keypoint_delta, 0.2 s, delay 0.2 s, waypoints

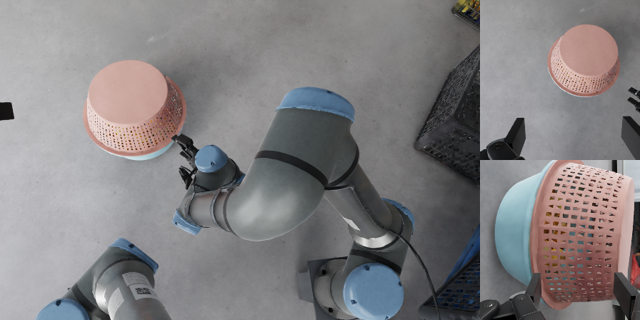R -152 1051 404, -66 47 58, -29 -88 38, 68. L -416 545 263, -5 88 48, 100 1 10, 88. Camera 1323, 5 95 32, 100 -5 0

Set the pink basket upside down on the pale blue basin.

R526451474506519492494485508
